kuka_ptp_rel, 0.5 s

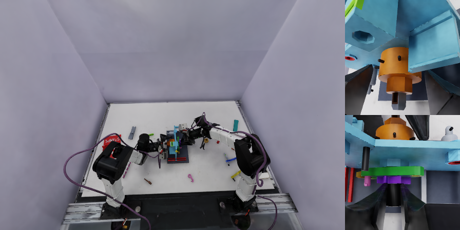R joints 23 111 71 -21 -52 -53, 343 -32 83, -3 85 -53, 100 2 -2, 20. L joints -22 111 36 57 56 62, 343 39 78, 18 -97 -18, -70 0 -72, 77. Camera -55 41 878, 62 -2 -79, -4 -100 0

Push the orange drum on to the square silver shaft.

R: GRIP(6.9)
L: PTP_REL {A1 5.60, A2 -4.90, A3 -2.65, A4 -5.84, A5 5.12, A6 4.49}
L: GRIP(77.2)
